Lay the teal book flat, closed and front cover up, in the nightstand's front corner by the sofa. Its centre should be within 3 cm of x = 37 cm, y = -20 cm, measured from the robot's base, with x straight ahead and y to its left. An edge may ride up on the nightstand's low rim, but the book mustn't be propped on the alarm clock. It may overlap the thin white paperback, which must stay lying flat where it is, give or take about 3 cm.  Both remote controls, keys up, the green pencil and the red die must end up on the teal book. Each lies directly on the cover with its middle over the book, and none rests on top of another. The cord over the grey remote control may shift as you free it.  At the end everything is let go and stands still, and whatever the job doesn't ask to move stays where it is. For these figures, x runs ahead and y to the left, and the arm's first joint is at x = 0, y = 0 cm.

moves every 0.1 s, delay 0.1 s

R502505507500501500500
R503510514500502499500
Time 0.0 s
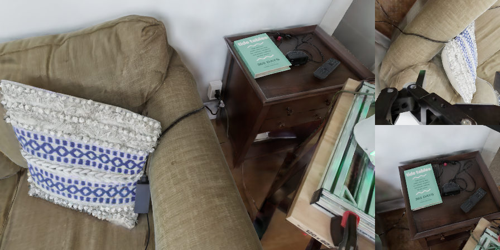C555 R539516333465594499449480416087e673476292

R507524534501505498500
R511536552502508497500
R514548570503511497500
R517556579503512496500
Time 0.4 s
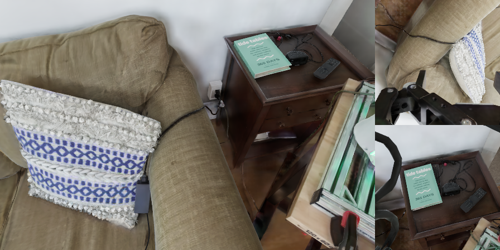C555 R542525343467595502442482420087e671475292

R518560583503512496500
R519561584504512495500
R518561584504512495500
R518560584504511495500
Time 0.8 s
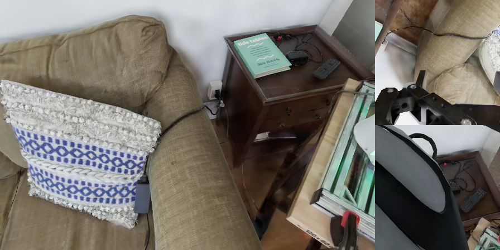C555 R547542367472596509431487429087e662469292

R517560584503511495500
R517561585503511495500
R517561586502512494500
R517562586502512494500
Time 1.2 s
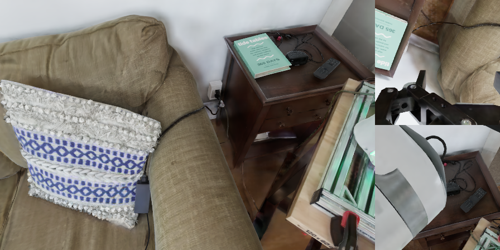C555 R553560391478596515422491439087e647462301

R516562587502512494500
R515561590502512494500
R514561592502512493500
R513562593502513493500
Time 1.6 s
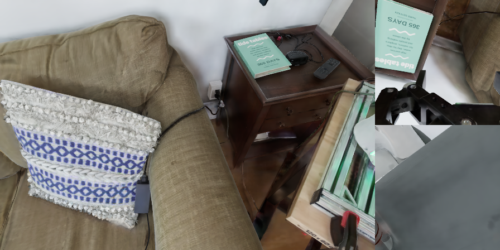C555 R560578413485597519414497449087e629457319

R512563593503513494500
R511564594503514494500
R512564594503514494500
R513564595503514494500
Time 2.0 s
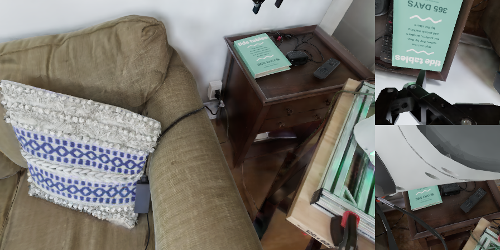C555 R566595437494597522408503461087e614462343

R512560591503513495500
R511557587503512495500
R507545570503509496500
R504533556503507497500
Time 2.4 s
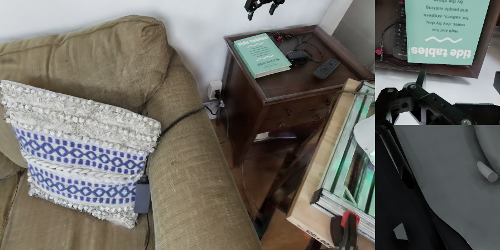C555 R570612459501597523404508472087e604473362

R500518537503504498500
R499507524503503499500
R499499516503502500500
R500496511
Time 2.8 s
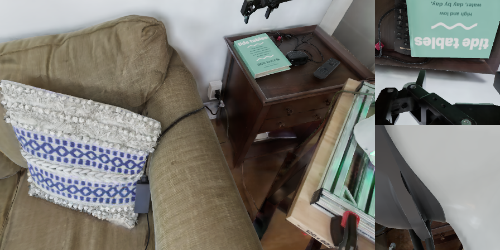C555 R570618466503597524404509475087e600479370

R500495509
R500496508
R501497506
R500499504
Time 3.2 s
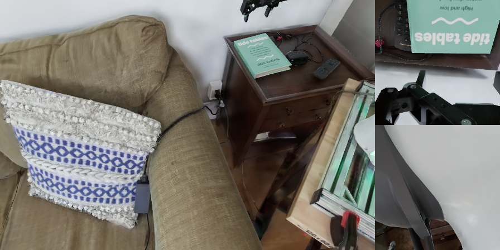C555 R570617468503597525403510476087e600480370

hold
hold
hold
hold
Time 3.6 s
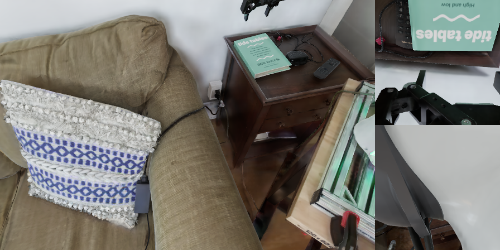C555 R570617468504597526403510476087e600480370

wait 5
R500508505499500500467
R500516510498500500467
R499532520496500501470
R498546528494501502480
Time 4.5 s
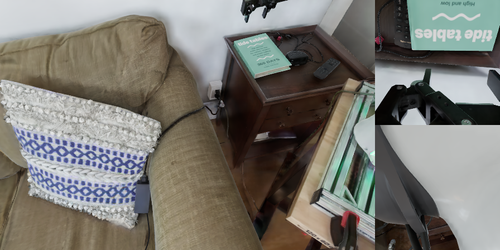C555 R570619470504597526403511476064e599483373

R497554527492501502490
R496557523490500502500
R495554515490500501500
R494548509490500501500
